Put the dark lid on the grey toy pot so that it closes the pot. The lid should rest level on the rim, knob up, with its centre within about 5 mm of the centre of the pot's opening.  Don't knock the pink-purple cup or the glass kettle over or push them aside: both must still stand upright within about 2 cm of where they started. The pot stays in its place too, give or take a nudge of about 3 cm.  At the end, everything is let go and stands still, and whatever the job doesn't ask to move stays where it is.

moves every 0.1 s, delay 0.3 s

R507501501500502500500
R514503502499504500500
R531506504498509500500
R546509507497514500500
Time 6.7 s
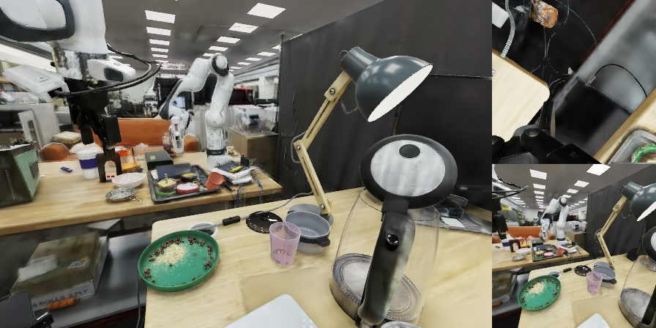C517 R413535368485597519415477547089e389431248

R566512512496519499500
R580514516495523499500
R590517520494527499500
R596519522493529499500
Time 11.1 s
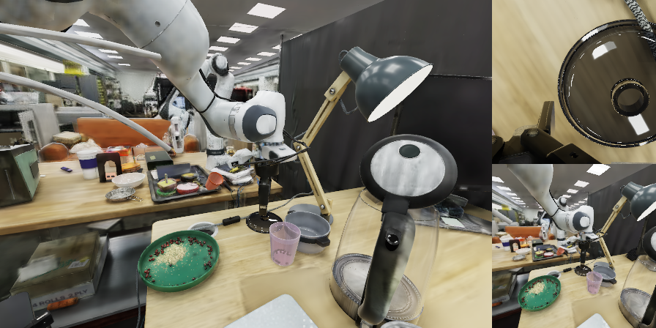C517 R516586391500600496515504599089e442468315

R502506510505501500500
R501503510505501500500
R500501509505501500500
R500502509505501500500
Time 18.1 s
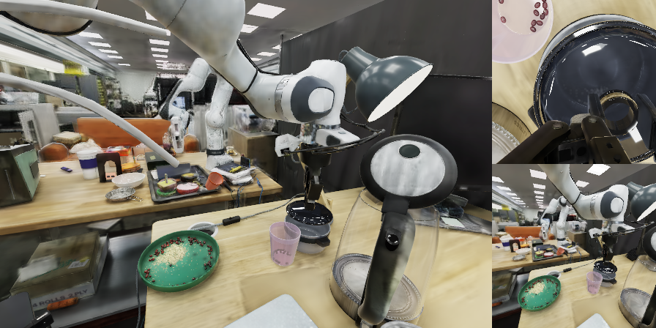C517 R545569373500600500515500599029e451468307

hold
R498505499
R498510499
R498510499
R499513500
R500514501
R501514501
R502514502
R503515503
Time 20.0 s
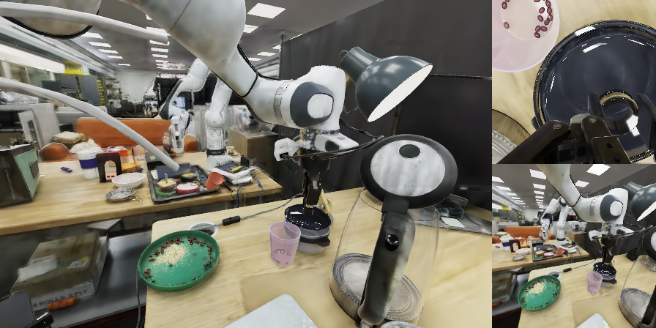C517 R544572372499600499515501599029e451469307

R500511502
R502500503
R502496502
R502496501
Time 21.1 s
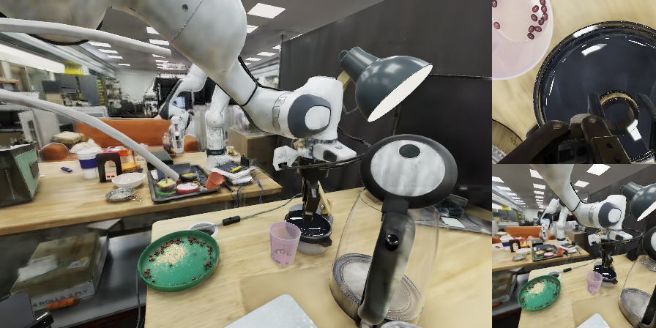C517 R544577372500600500516500599029e452470308

R500496501500500500540
R500496500500500500540
R500496500500500500540
R500497499500500500540
R499494499500500500540
R499490499500500500534
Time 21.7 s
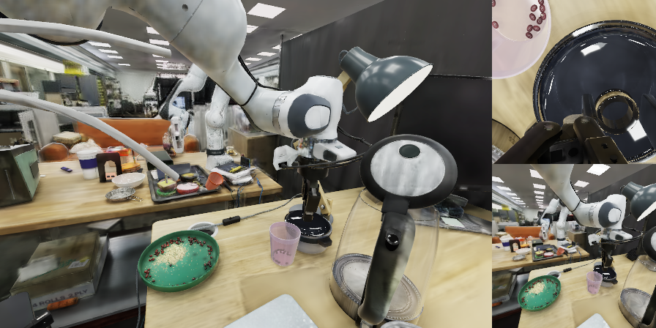C517 R544577373500600500516500599042e452470308

R496481498499500500525
R494474498499500501517
R486463497499500501508
R479456497
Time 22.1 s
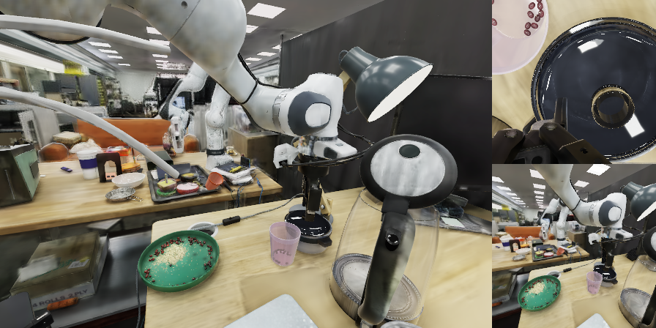C517 R545576373501600500515499599072e451470308

R471452496
R464451494497500502500
R465461491496500502500
R468470489496500502500
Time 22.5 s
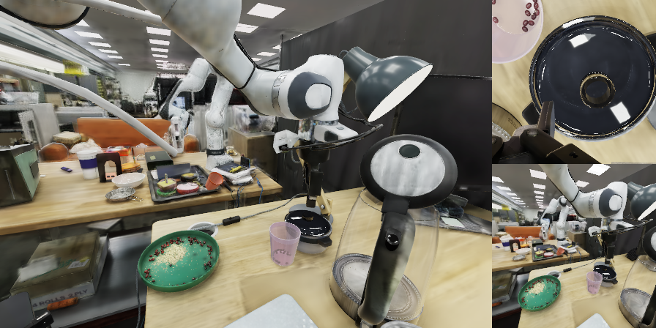C517 R544565375502600503516497599089e449465306

R476484487496500501500
R484495486496500501500
R489502486496500501500
R492504487496500501500
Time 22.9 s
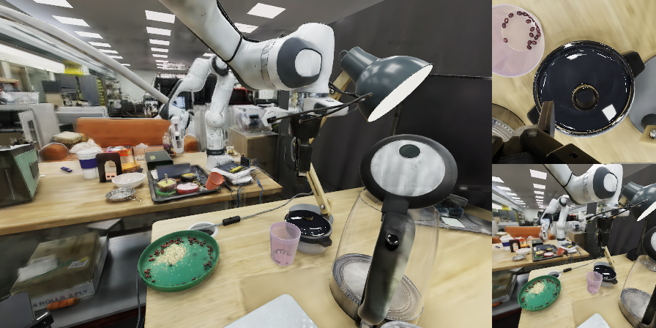C517 R536551377501600503515497599089e443458304

R494504488497500501500
R495502489497500500500
R495500491
R496499494
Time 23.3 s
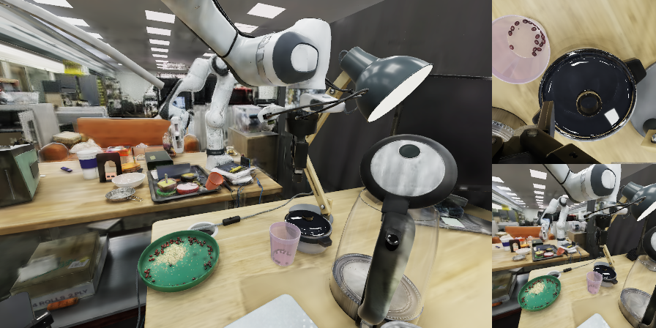C517 R534551376500600502515498599089e442456303

R497498497
R498499499
hold
hold
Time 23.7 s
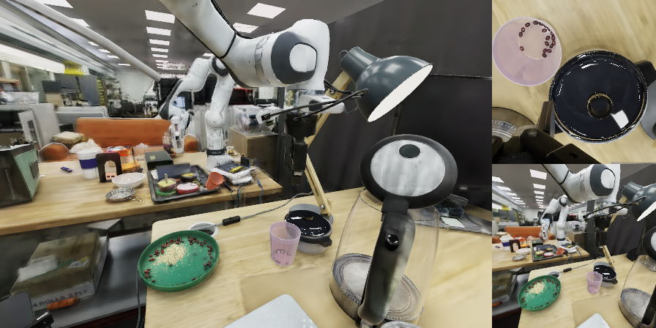C517 R533551374500600500515500599089e441455302

hold
hold
hold
hold
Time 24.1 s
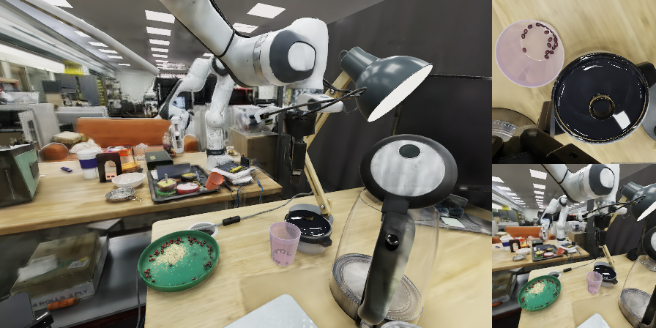C517 R533551374500600500515500599089e440454302

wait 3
R505506501
R509511500
R516524500
R524535500
R529543502
R534546504
R533544506502498499500
R530541508503498499500
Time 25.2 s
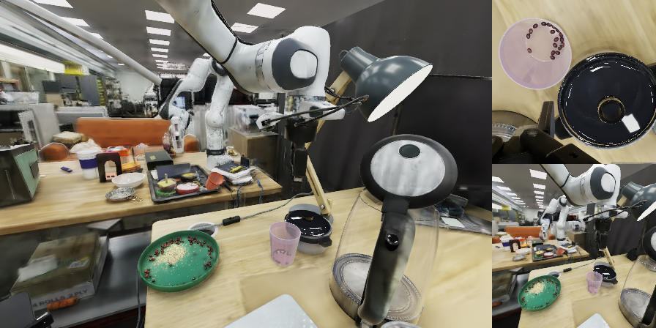C517 R534556371499600498517502599089e442457303

R525534510504498499500
R521529511504498499500
R517522512505498500500
R514518512505498500500
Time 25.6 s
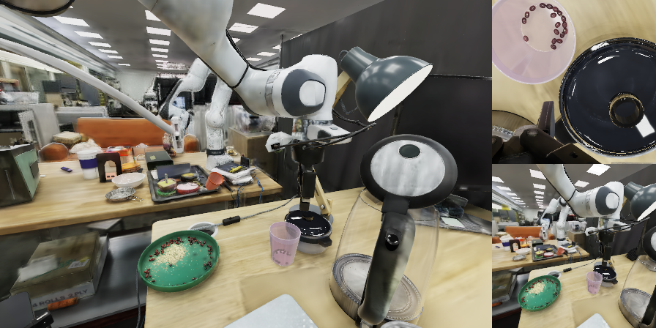C517 R539567370499600496517504598089e447463306

R512512511505498500500
R511508510505499500500
R511505510505499500500
R511504510505499500500
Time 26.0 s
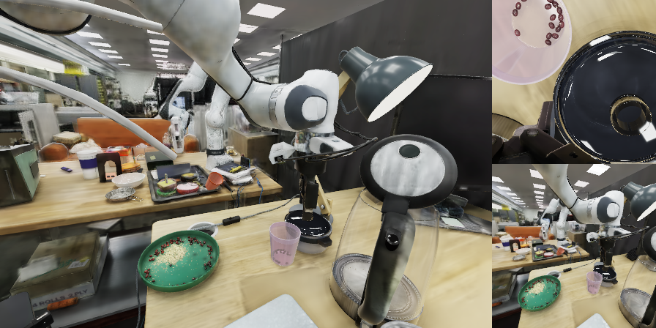C517 R542574370500600495517505599089e449467308

R510505510505499500500
R510505509505499500500
R509506508504499500500
R506504506503499500500
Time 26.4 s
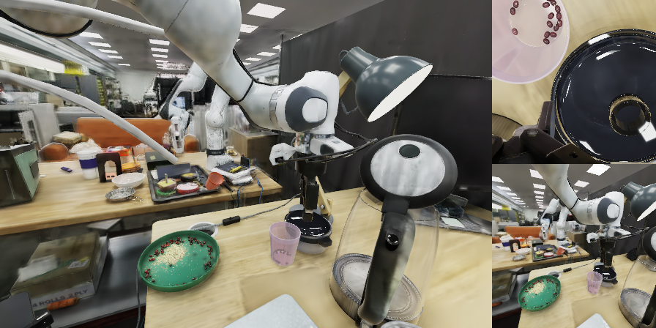C517 R542575370500600496517504599089e450468308

R503502504
R500500503
R499499502
R498498500
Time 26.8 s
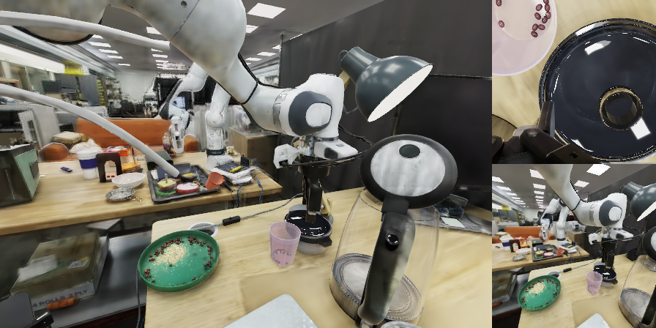C517 R545576372500600499516501599089e451470308

R499499499
R499499498
R499499498
R499499498
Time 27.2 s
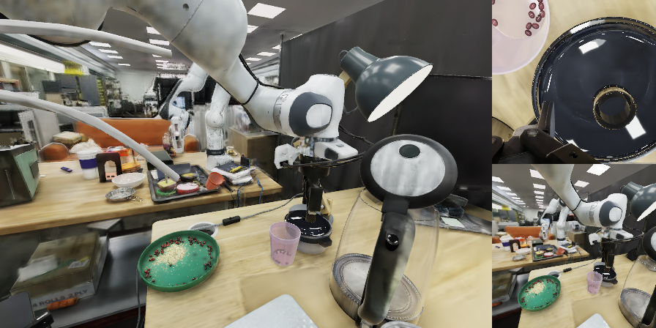C517 R545576373500600500516500599089e452471308

R499499498
R499499498
R499499498
R498499498499500500460
R498499498499500500460
R498499498499500500460
R498499498499500500460
R498499498499500500460
R498499498499500500460
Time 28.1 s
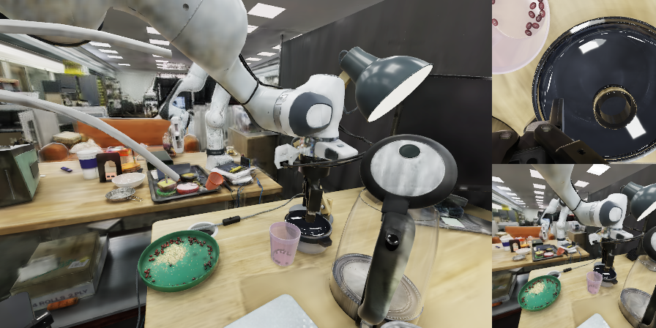C517 R545576373500600500516500599072e452471308

R498499498499500500460
R498499498499500500461
R498499498499500500470
R498499498499500500472
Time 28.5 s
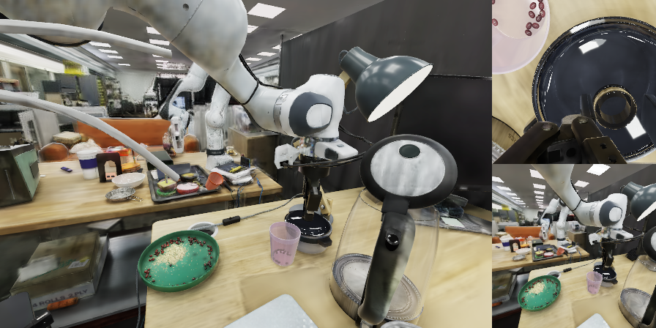C517 R545576373500600500516500599040e452471308

R498499498499500500472
R498499499499500500472
R499499499
hold
hold
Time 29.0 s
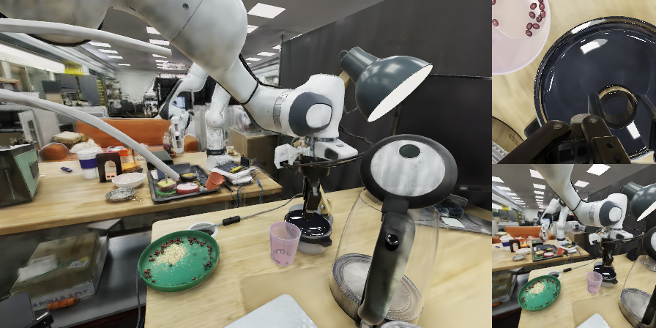C517 R545576373500600500516500599029e452470308

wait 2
R500498500
R501498500
R501497500
R503498500
R504499500
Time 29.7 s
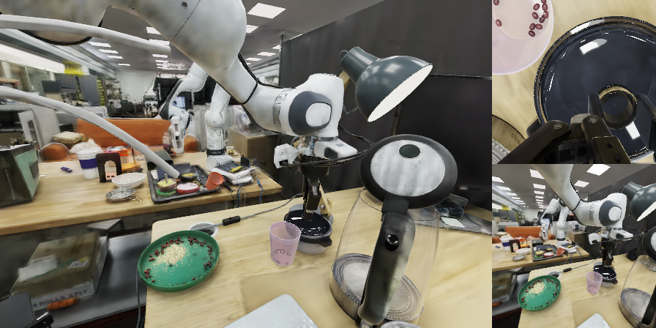C517 R544576372500600499515501599029e451470308

R504500501
R505501501
R505501502
R504501502
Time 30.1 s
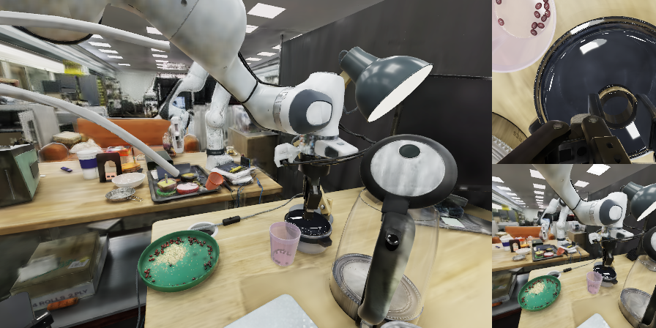C517 R545575372500600499515501599029e451470308

R504501503
R504501503
R504501503
R504501503
R504501503
R504502503
R504503502
R503503502
R503503501
R502502500
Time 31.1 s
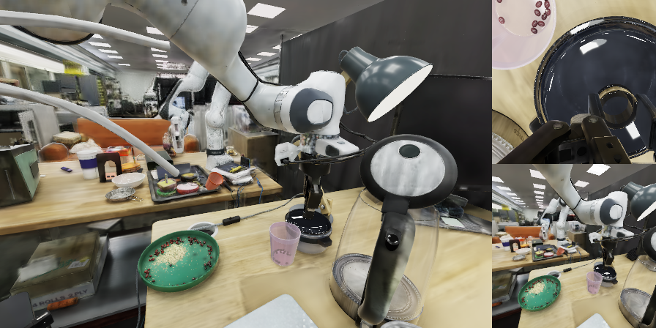C517 R545574372500600499515501599029e451470308

hold
hold
hold
R499499501
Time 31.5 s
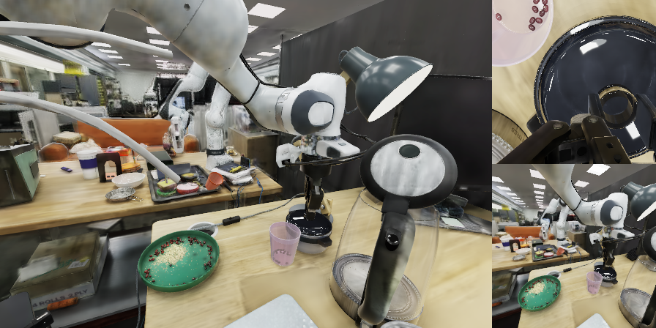C517 R546575372500600499515501599029e452471308

R498500501
R498500501
hold
hold
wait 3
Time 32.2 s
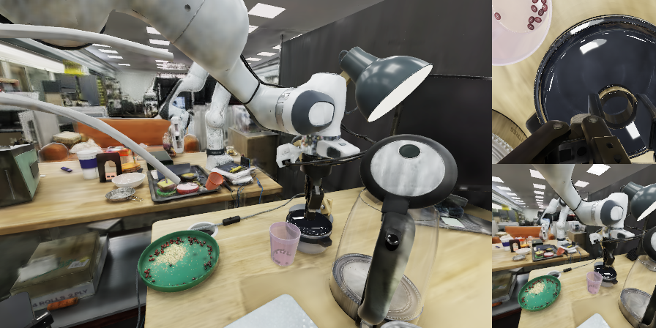C517 R546575373500600499515501599029e452471308

R499500500
R499501501
hold
R499502501
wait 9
R501500501501500499540
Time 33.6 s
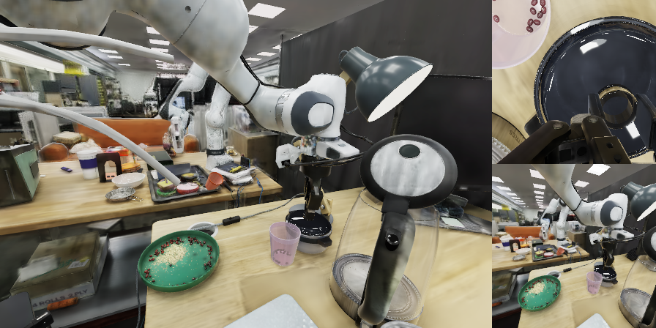C517 R546576373500600499516501599029e452471308

R501500501501500499540
R501499501501500499540
R501499500501500499540
R500495501501500499540
R500491500501500500535
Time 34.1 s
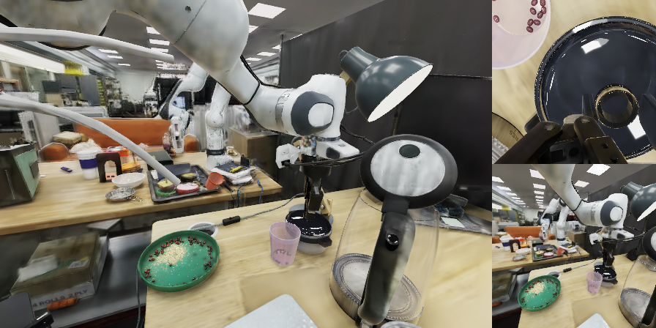C517 R546576373500600499516501599041e452471308

R497481500500500500526
R495472500500500500517
R488459500500500500508
R480450499
